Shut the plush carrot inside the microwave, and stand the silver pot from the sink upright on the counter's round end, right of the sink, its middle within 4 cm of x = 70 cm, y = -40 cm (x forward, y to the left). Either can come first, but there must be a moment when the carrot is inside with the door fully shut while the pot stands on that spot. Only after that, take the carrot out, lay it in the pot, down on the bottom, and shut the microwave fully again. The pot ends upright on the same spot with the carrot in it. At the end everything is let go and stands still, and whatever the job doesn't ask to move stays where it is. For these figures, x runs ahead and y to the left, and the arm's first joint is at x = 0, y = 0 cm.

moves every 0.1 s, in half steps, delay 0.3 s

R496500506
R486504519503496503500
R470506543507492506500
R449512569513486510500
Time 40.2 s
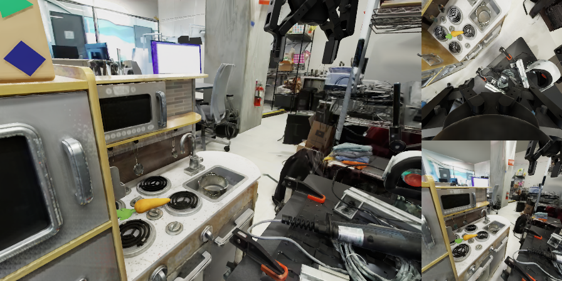C521 R538499344499600498599502514085

R426518598516480513500
R404524623522472517500
R385532644526468520500
R368540660531462522500
R355548670533458523500
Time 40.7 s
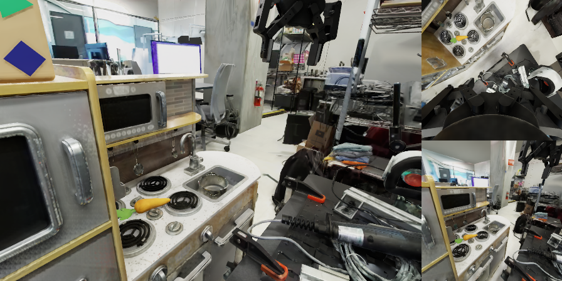C521 R532501354494600504598505520085

R345556672538456523500
R337562670541454524500
R334568663542454523500
R334574652542452523500
R339578637544454523500
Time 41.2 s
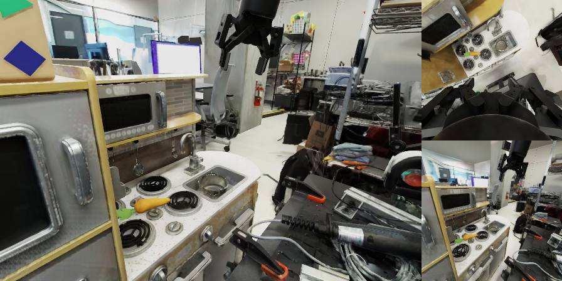C521 R511507379481596518591511541085

R347580621543454521500
R357580604543458519500
R372578587539460516500
R386572570536466513500
R405564553531470511500
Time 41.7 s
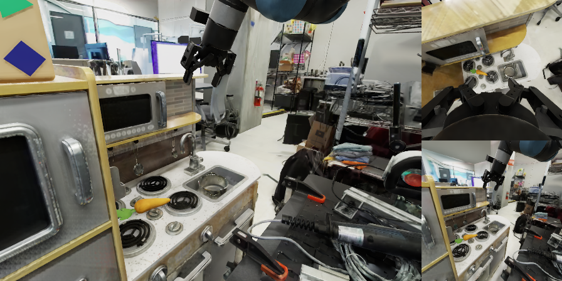C521 R489516399465588531579509561085

R425554538525476509500
R445542525518482507500
R465528515510488504500
R479518507505492502500
R488512503
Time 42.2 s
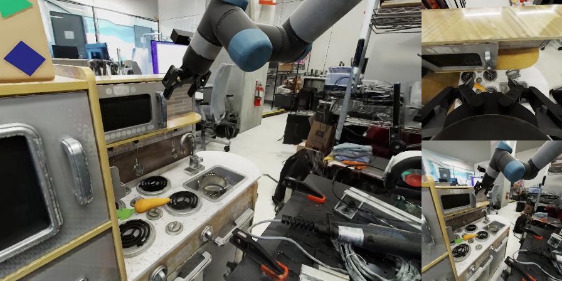C521 R473526409453579540567502575085

R494508500
R497506499
R497506497
R498506496
R499504498
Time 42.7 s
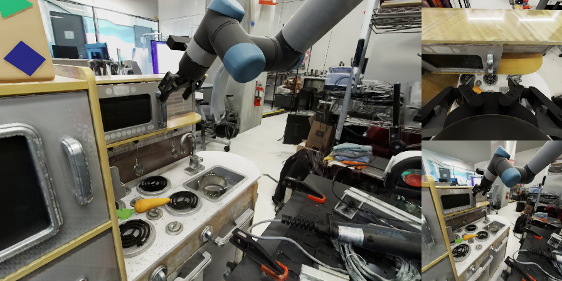C521 R470528411450577541564500577085

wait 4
R481510517504502505500
R442528548509500511500
R423538560513500516500
R432532555513500514500
R451524538508500510500
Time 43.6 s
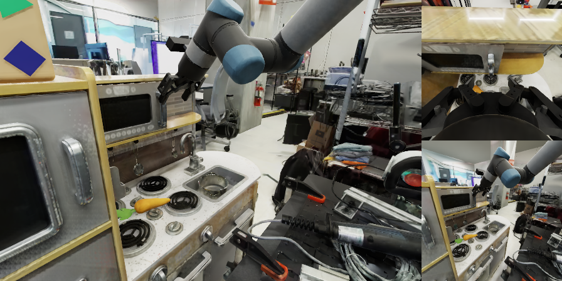C521 R469529411450576541563500578085

R471514523505500507500
R485506511
R492502506
R497498503
hold
